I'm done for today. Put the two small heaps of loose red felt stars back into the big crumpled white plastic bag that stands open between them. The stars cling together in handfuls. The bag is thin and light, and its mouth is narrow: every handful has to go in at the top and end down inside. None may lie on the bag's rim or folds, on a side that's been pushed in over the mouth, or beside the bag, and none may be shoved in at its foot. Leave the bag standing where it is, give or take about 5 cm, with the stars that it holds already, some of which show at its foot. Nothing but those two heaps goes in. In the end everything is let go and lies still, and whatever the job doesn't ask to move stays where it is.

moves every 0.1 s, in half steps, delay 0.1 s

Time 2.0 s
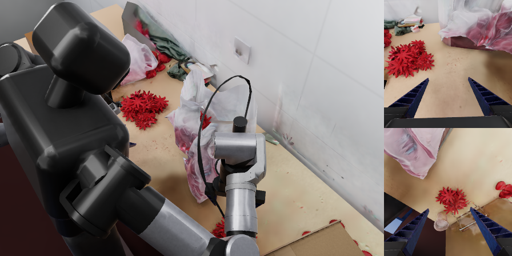C549 R531750385502600505598499481104e519690323 L444764468570561536547499411104e343696411

R493506491490494503500e516472503
R493506491492496505500e520464504
R501504492
hold
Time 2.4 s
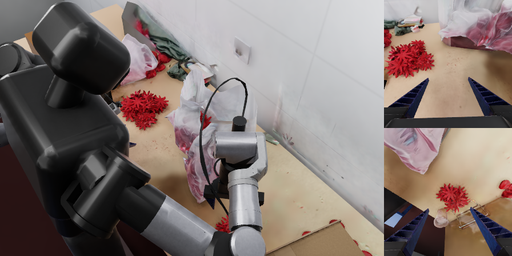C549 R530751383499600500599501484104e522686324 L444764468570561536547499411104e343696411

Re504490502
Re504490500
hold
hold
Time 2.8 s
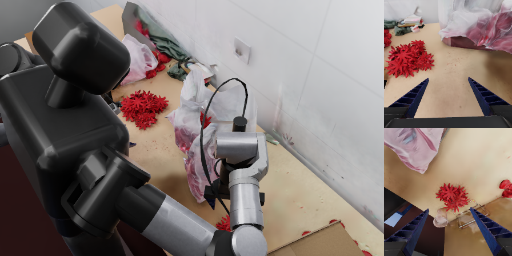C549 R530751383499600500599501485104e522684323 L444764468570561536547499411104e343696411

hold
R507506483
R513510471
R513510467
R510508477500500498500e506462477
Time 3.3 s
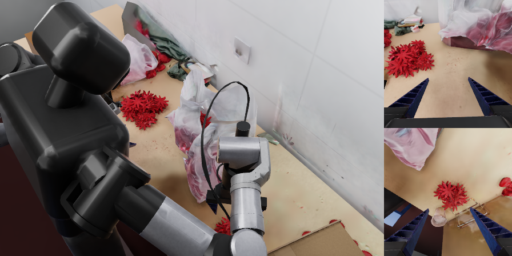C549 R531753379499600500599501485104e522683320 L444764468570561536547499411104e343696411

R508508481e510458481
R508506481
R505504486
R503504488
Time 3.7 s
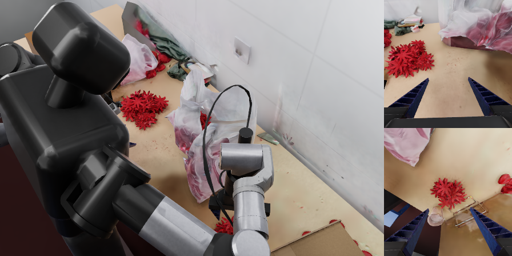C549 R533754375500600500599500485104e522678316 L444764468570561536547499411104e343696411

R505504489
R505504489e503478494
R505502489e503476494
R503502492
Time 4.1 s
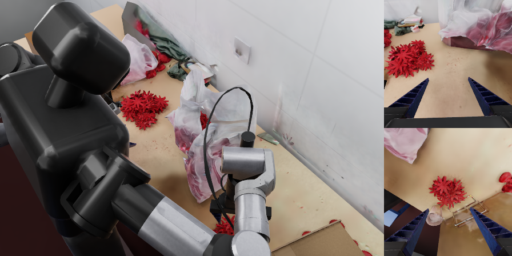C549 R534755373500600500599500485104e522676315 L444764468570561536547499411104e343696411

hold
hold
hold
R500544496498488502485
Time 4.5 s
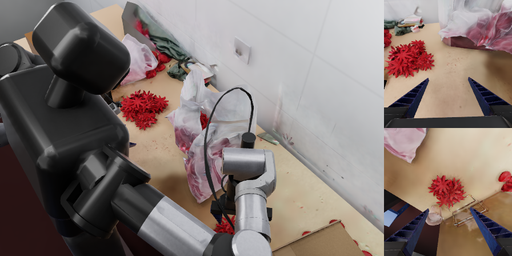C549 R534755373500600500599500485104e522675314 L444764468570561536547499411104e343696411

R502586496498478502485
R493588495498488502491
R496566496
R498534500
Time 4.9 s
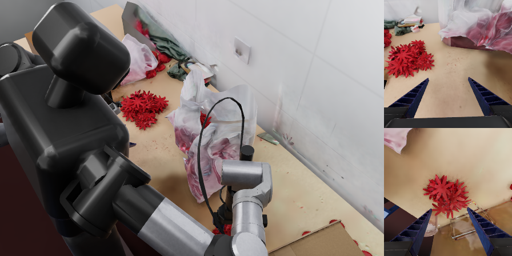C549 R535769372500600499600500494089e521680316 L444764468570561536547499411104e343696411

R498512498
hold
hold
R500504502
R500510502
